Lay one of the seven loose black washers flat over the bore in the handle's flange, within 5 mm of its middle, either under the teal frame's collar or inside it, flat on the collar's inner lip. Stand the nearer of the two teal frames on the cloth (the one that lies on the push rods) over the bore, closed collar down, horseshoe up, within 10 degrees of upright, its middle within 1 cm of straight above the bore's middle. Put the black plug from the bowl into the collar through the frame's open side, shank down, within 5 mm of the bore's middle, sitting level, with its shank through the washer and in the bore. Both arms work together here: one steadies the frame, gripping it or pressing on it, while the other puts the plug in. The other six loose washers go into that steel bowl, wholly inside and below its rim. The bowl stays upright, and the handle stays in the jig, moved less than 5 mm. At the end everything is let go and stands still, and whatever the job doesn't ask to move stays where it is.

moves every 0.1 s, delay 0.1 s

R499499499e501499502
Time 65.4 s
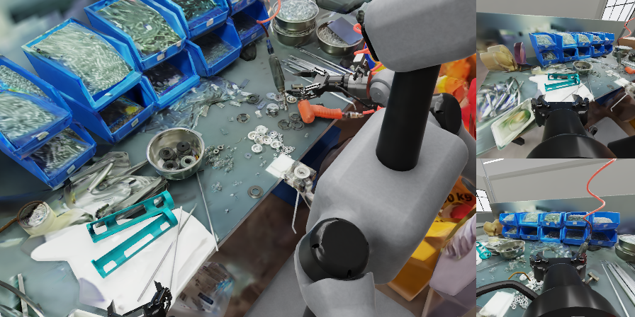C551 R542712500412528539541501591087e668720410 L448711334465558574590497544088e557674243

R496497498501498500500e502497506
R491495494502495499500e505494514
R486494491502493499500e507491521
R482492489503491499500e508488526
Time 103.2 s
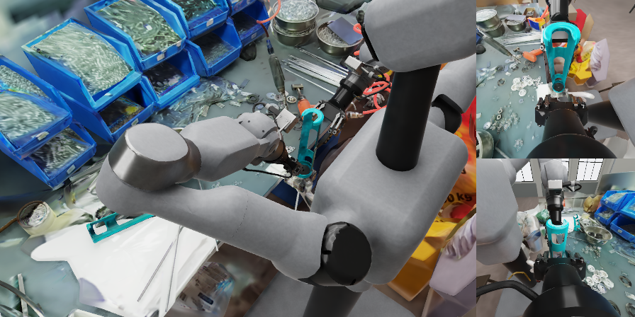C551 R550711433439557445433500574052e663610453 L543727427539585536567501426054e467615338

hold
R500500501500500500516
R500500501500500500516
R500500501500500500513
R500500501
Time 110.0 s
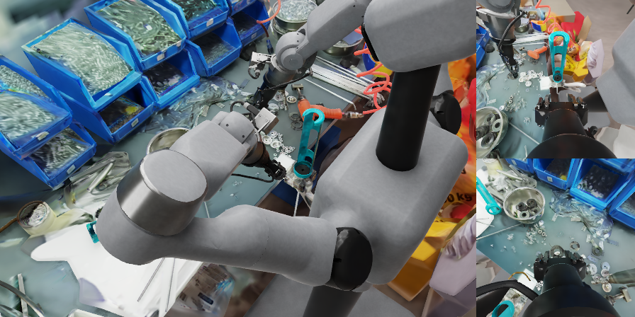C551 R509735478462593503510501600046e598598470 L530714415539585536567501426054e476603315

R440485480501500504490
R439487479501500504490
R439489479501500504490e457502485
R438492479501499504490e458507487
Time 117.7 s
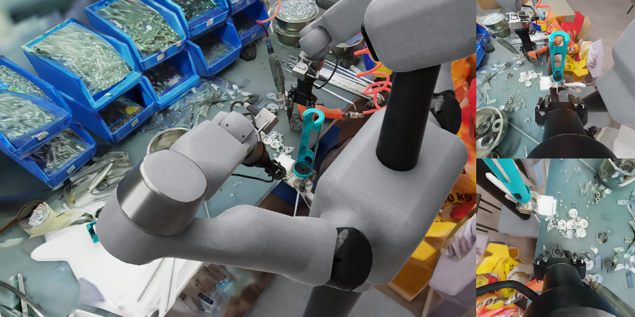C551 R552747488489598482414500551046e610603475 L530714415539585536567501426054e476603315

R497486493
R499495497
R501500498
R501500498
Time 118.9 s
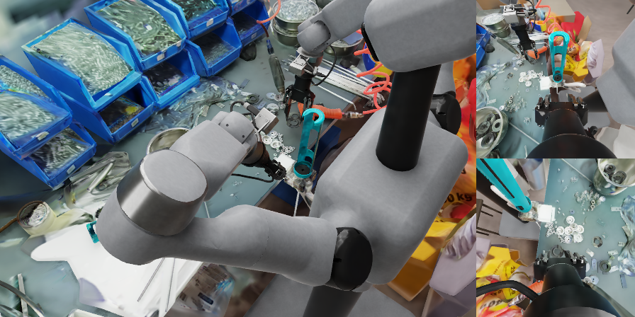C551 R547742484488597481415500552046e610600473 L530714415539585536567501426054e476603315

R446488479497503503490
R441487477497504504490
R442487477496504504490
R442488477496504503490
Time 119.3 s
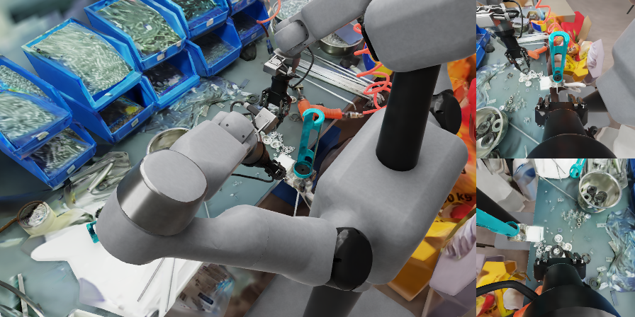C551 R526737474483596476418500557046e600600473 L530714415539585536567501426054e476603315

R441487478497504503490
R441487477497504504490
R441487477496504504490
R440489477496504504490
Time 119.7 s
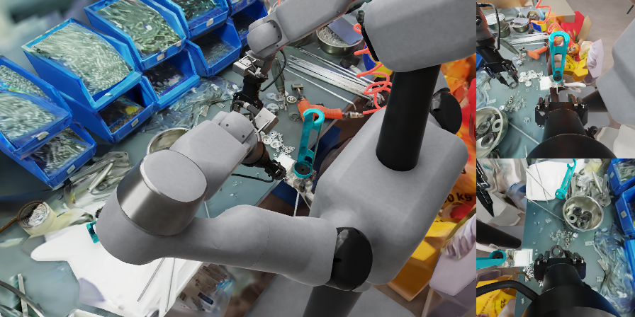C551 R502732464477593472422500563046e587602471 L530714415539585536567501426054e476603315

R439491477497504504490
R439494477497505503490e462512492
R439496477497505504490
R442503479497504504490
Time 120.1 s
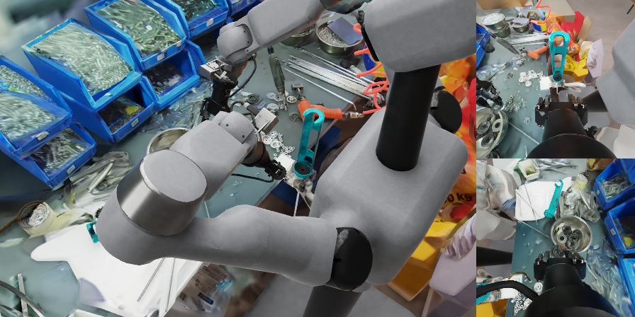C551 R478728453471591469427500568046e572606469 L530714415539585536567501426054e476603315

R447508481496504504490
R461519487498503502490
R475527493e481531507
R486529496e489531512
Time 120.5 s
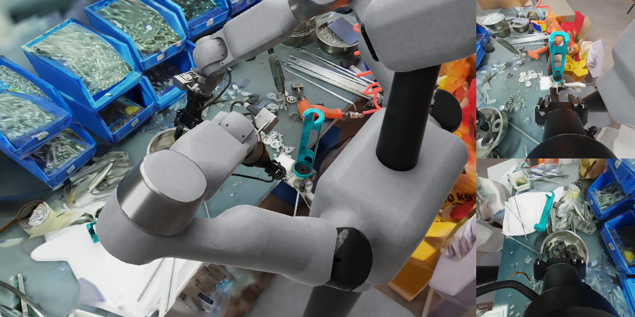C551 R460734446467588467429500571046e560615467 L530714415539585536567501426054e476603315

R490526498
R494514500
R496504500
R497499501
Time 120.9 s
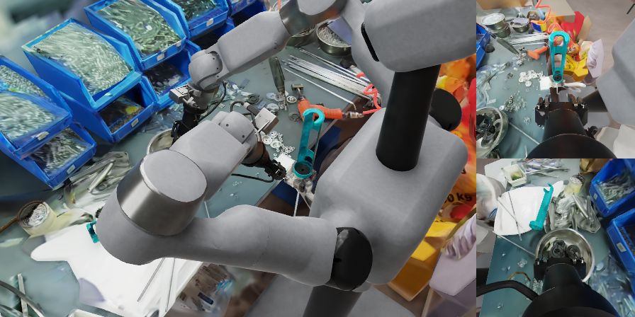C551 R457742445467588467430501571046e556623470 L530714415539585536567501426054e476603315

R497499501
R498499501
R498499500
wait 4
R500500500500500501514
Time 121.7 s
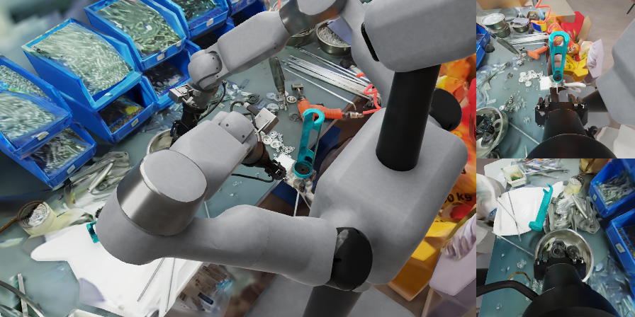C551 R457742445467588467430500571046e556623470 L530714415539585536567501426054e476603315

R500500500500500501511
R502501500499500500508
hold
hold
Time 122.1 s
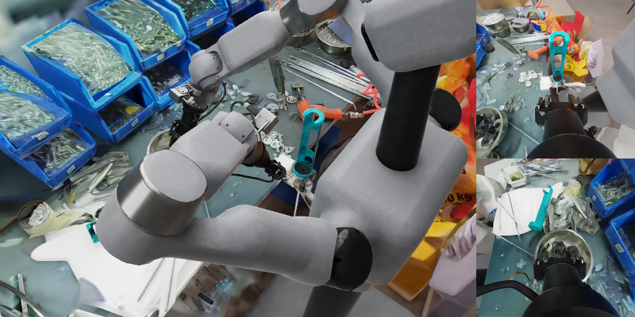C551 R457742445466588467430500571055e557623470 L530714415539585536567501426054e476603315

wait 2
R504484502
R508468504
R524462513501504499500
R542467518502507497500
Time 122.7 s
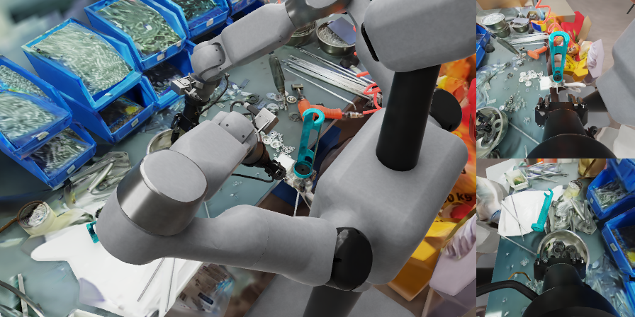C551 R460734447466588467431500572055e562618471 L530714415539585536567501426054e476603315

R556485523502509495500e551476512
R560497524502510495500e550482511
R563506527502510495500
R561505528502510495500
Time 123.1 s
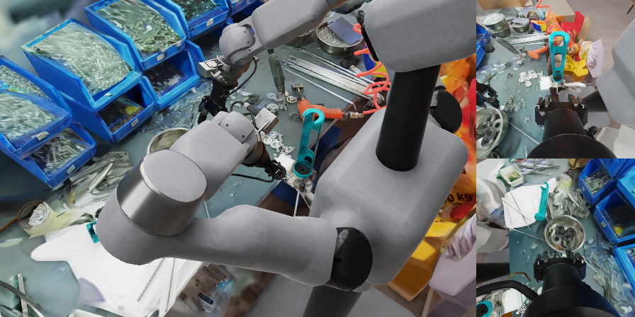C551 R481728458467591474441501581055e581609475 L530714415539585536567501426054e476603315

R559507530502511495500
R557507532502511495500e536485495
R556508534502510495500e531484491
R556507536503511495500
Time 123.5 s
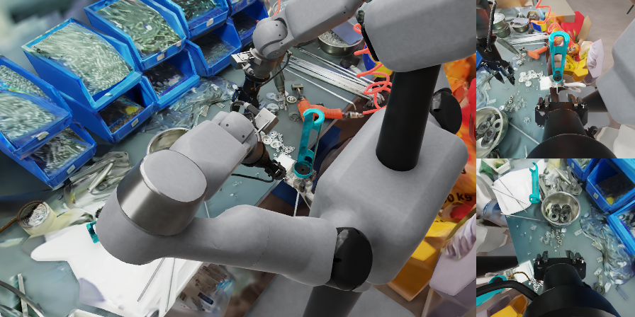C551 R502731469469593481453503588055e597604476 L530714415539585536567501426054e476603315

R556508536503511495500
R556508534502511495500
R555508535502511496500e524489489
R555508535503511496500e518487487
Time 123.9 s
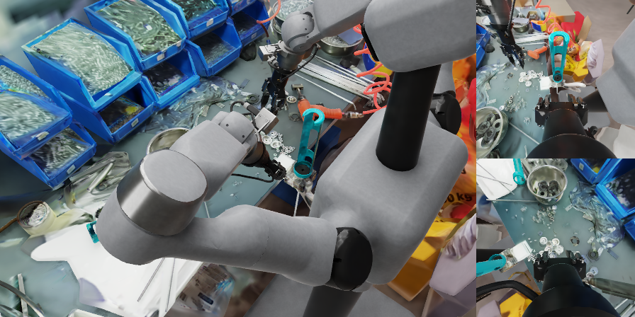C551 R528734486474596490469502595055e612602474 L530714415539585536567501426054e476603315

R555511536503511495500
R554514534502510496500
R542518527501506498500
R529519521e503506505
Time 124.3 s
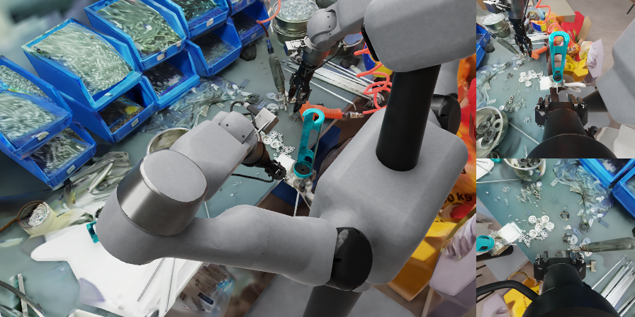C551 R550739499479598496482500598055e620600471 L530714415539585536567501426054e476603315

R515511511e497502503
R507504505
R500500502
hold
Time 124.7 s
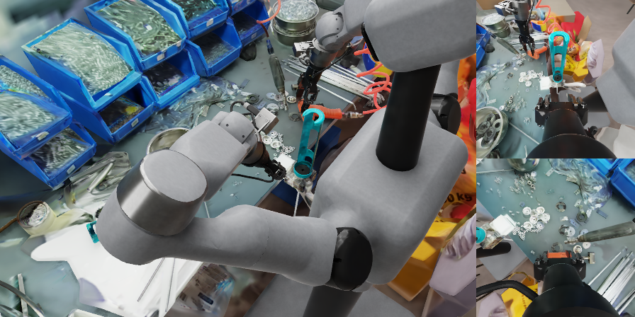C551 R555743503479598496484500599055e619601472 L530714415539585536567501426054e476603315

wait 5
R497510500501500494500
R493520499502500489500
R492519497501499492500
R496515498500499495500
R499512500e477501501
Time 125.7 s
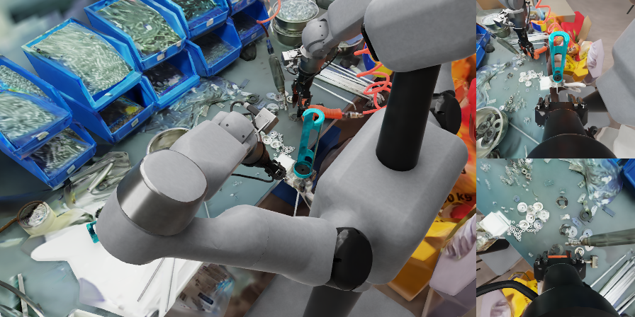C551 R553750503489599498483500599055e609603475 L530714415539585536567501426054e476603315

R498510500e481500500
R502506501500501499474
R502502500500501500474
R501500500500500500482
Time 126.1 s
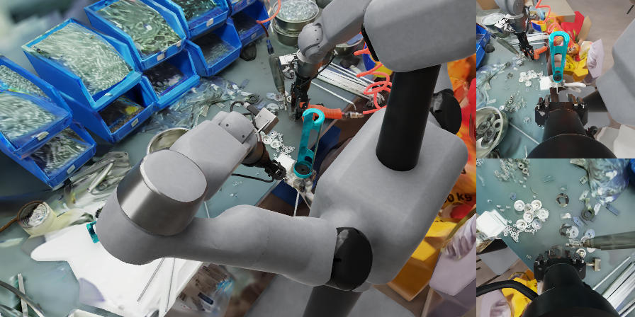C551 R552753503491600498483500599047e604604476 L530714415539585536567501426054e476603315

R501500499500500500484
R501500499500500500484
R501500499500500500484
R497497496
R492494493
R488487493
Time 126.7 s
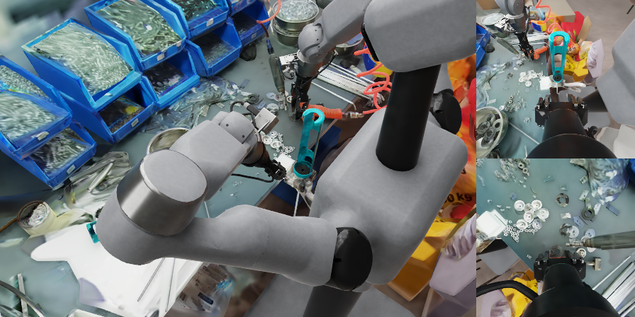C551 R552752502491600498484500599046e603603475 L530714415539585536567501426054e476603315

R488482493e490486487
R489479493e489483484
R492478494
R496487497
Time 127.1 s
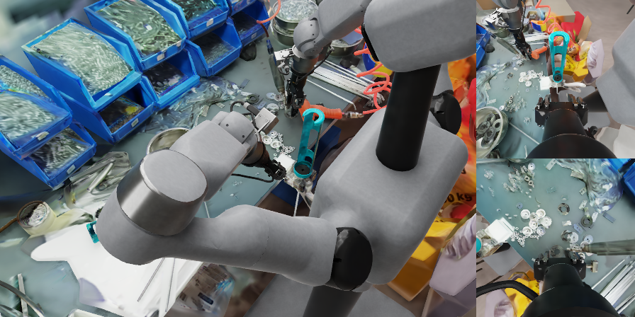C551 R548745500491600499483500599046e601598471 L530714415539585536567501426054e476603315

R498495499
hold
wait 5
R486497493499500501490
R473494487499500503490
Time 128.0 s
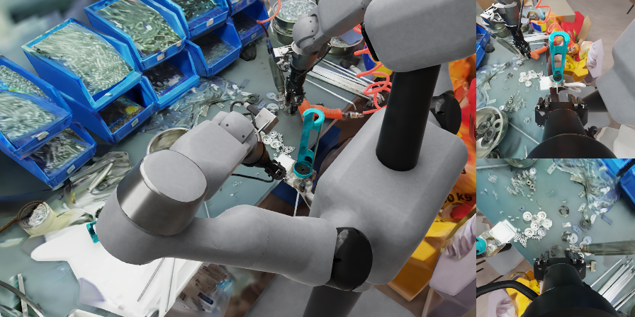C551 R546743499490600498484500599046e600596469 L530714415539585536567501426054e476603315

R456491481500499506490
R448489478500500507490e475495490
R443488473499499507490e469494487
R444488475499499506490
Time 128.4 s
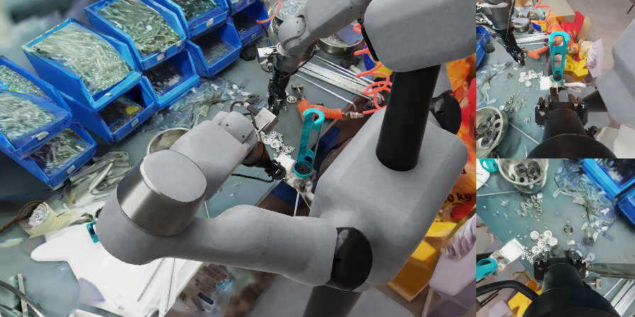C551 R528738490482598497484500599046e594595466 L530714415539585536567501426054e476603315

R442488476499500507490
R442487477500500507490
R442487476499499507490e474501490
R442487476499499507490e474502491
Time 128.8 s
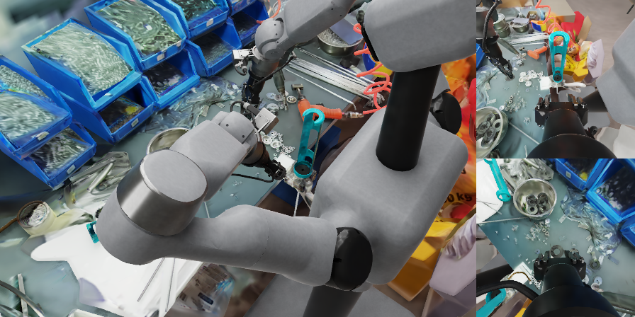C551 R504733479473596495484501599046e584595463 L530714415539585536567501426054e476603315

R441489477500500508490
R441491476500500508490
R441494475499499507490
R440496475499499507490
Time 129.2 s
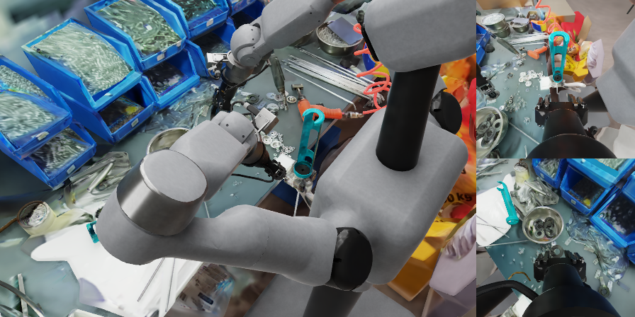C551 R480729468463593494484500599046e573597460 L530714415539585536567501426054e476603315

R442502478499500508490e475523508
R445507478499500508490e477529513
R462519484499501504490
R474526490
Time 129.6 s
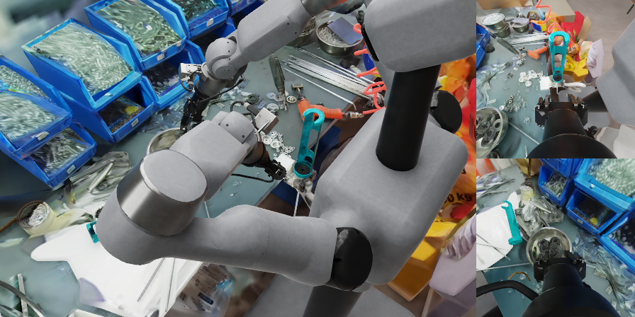C551 R460730460455589492483500599046e564604462 L530714415539585536567501426054e476603315

R485529496e486529513
R490527499e493529518
R495515500
R498504501
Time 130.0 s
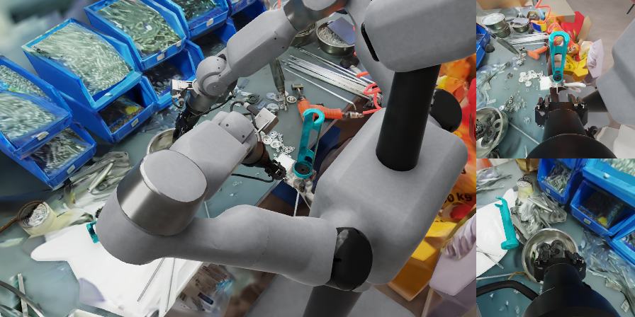C551 R453741456454588492483500599046e557615465 L530714415539585536567501426054e476603315

R498499502
R499500503
R499500502
R499500502
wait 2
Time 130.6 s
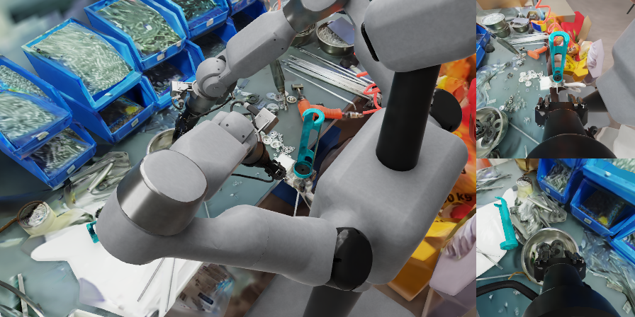C551 R452742456454588492484500599046e557616466 L530714415539585536567501426054e476603315

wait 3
R500500500500500501514
R500500500500500501511
R501501499500499500509
hold
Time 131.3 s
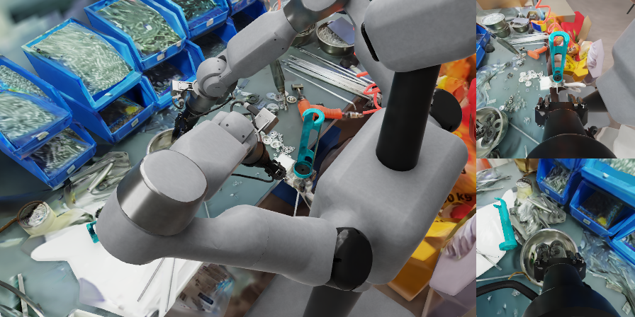C551 R452741457453588493484499599055e557616466 L530714415539585536567501426054e476603315

hold
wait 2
R504485502
R508469504
R525463514501495499500
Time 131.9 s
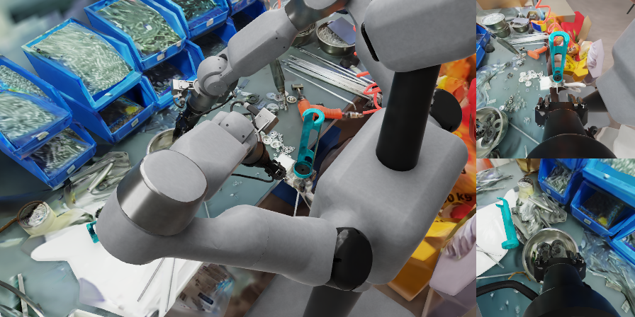C551 R453738457453588492483500599056e559614466 L530714415539585536567501426054e476603315

R542468520502490497500
R554484528503488495500
R557495527503486495500
R558503530503485495500
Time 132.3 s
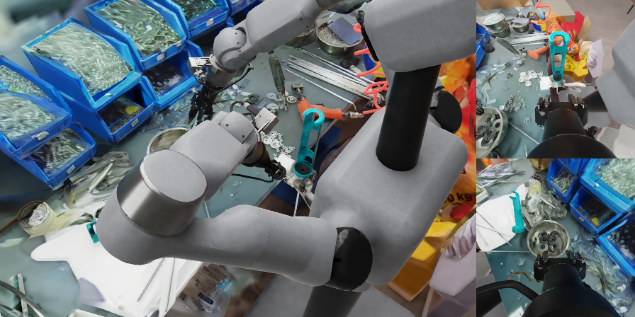C551 R471728465459590488467498594056e573605468 L530714415539585536567501426054e476603315

R556504532503485495500
R554506535503485495500
R552508537503485495500
R550508540503486495500
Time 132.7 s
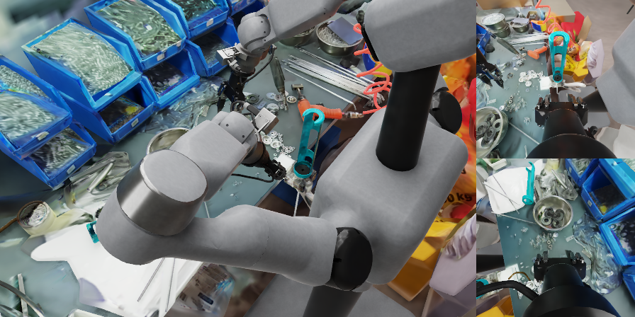C551 R494731478470594483445497583056e585603472 L530714415539585536567501426054e476603315

R549507541503486496500
R549507541503486496500
R550508541504486495500e511502504
R548511541504487496500e509504505
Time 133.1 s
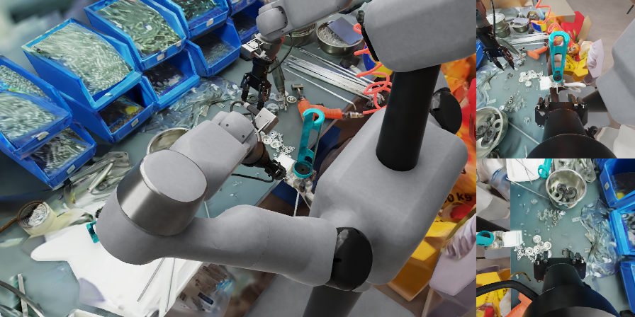C551 R516735493481596481427499568056e592604475 L530714415539585536567501426054e476603315

R548514540503488496500
R538518531501494497500
R527520522
R513512511
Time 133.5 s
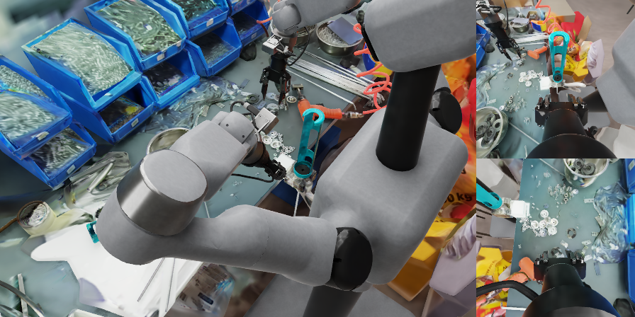C551 R533741507488598482418501558056e595607477 L530714415539585536567501426054e476603315

R504504505
R498499502
R498499501
hold
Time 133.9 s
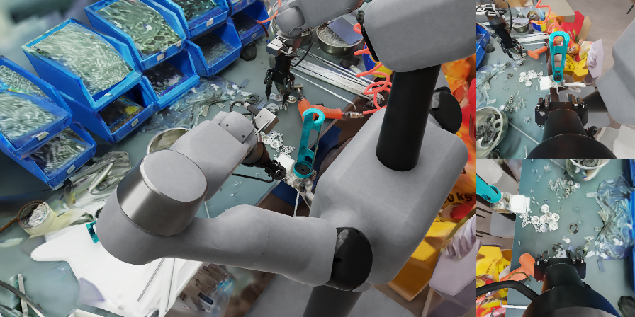C551 R535743508488598482419501558056e595609479 L530714415539585536567501426054e476603315

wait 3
R497510499
R495521497
R498522495
R500516497
R499511498
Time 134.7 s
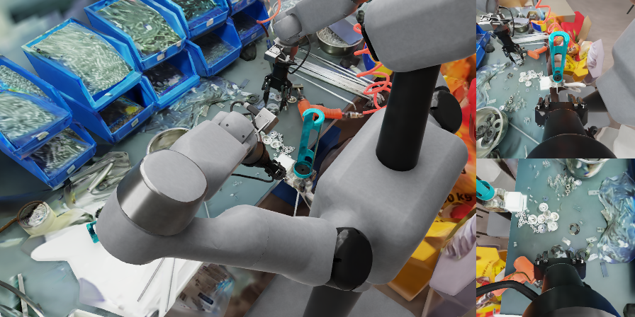C551 R534750507488598482418500558056e593612480 L530714415539585536567501426054e476603315

R500510498
R500506499500500500473
R501502500500500500473
R501501500500500500482
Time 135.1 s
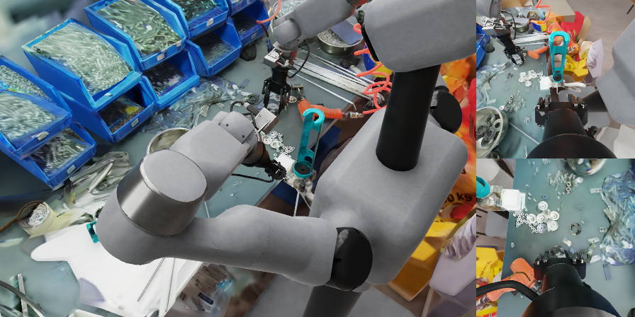C551 R533753507488598482418500558047e591613481 L530714415539585536567501426054e476603315

R501501500500500500485
R501500500500500500485
R501500500500500500485
R502490502
R503480503
R503475505
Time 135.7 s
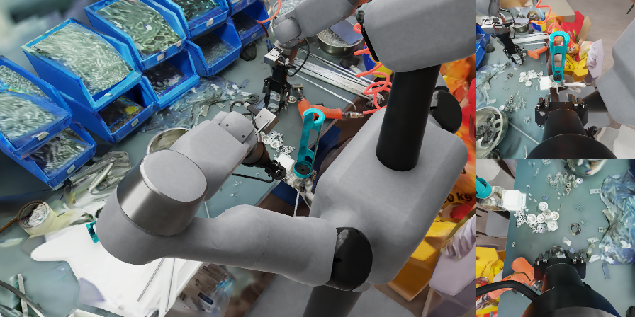C551 R533752507488598482418500558045e592613481 L530714415539585536567501426054e476603315

R504477504
R503487502
R501496500
R502500499
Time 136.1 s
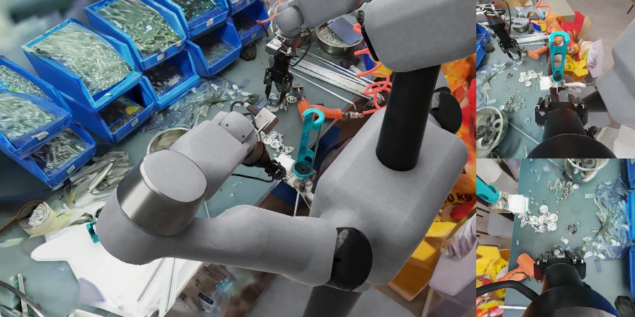C551 R534743509487598483418499558045e595609479 L530714415539585536567501426054e476603315

R502500499
hold
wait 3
R489497491499501501490
R478494482
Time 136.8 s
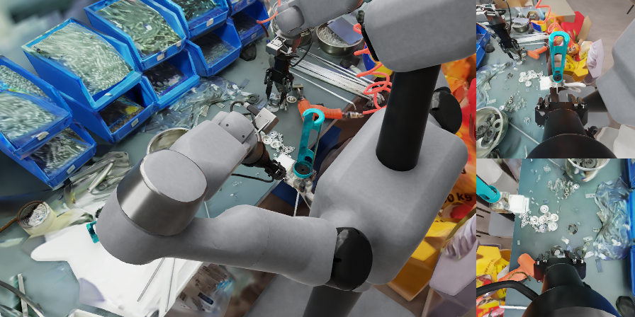C551 R534743508487598482419500558045e595608478 L530714415539585536567501426054e476603315

R463489471498501502490
R455487464496502503490
R453487460496502503490
R454488460496503503490
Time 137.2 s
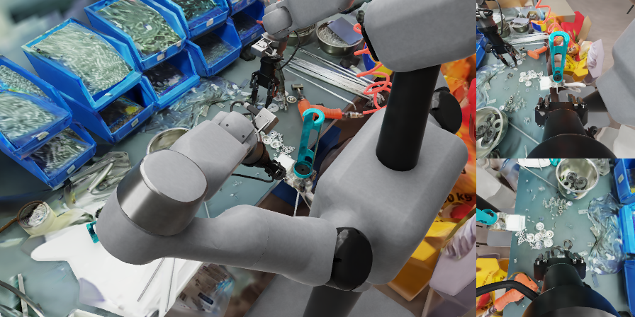C551 R519738496483596479421500561045e590607476 L530714415539585536567501426054e476603315

R452487460497502504490
R452488461497502504490
R452488460496502503490
R453488461496502503490
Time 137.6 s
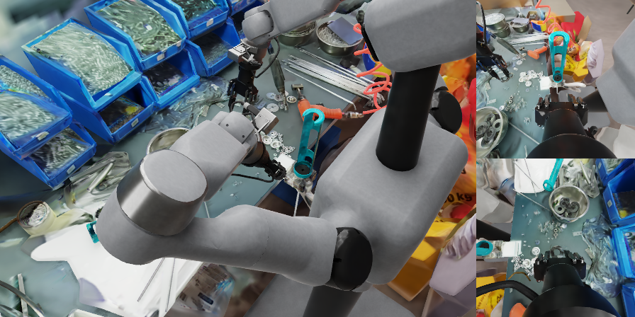C551 R500733480477594474424500565045e582605473 L530714415539585536567501426054e476603315

R451489462497503503490
R450491462497503504490
R450494461497502504490
R451497462497503503490
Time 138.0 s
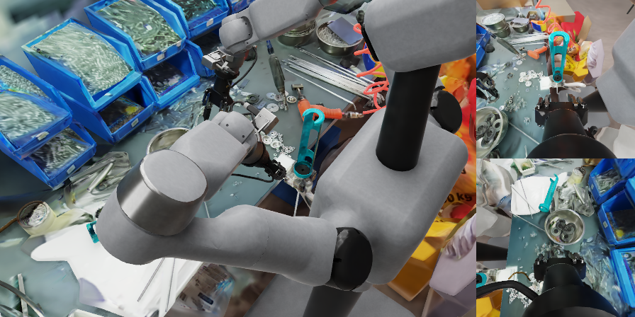C551 R480729464472591470427500568045e572607469 L530714415539585536567501426054e476603315

R452502463497503503490
R454507465497502504490
R467518475498501503490e480526505
R478525484e484530510
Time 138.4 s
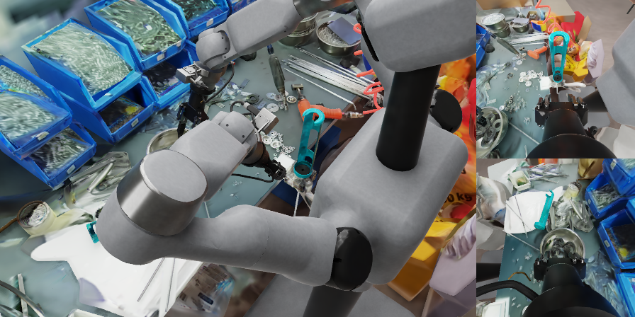C551 R462730449467588467429500571045e561612466 L530714415539585536567501426054e476603315

R487527491
R491525494
R495515497
R497505499e500508505
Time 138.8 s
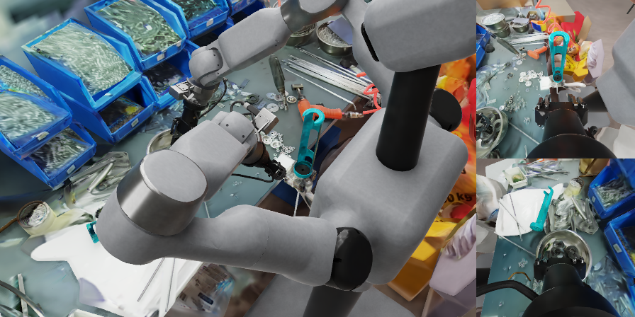C551 R457740445466588467430500571045e557621469 L530714415539585536567501426054e476603315

R497499501e502505504
R497499500
R498500500
R498500500
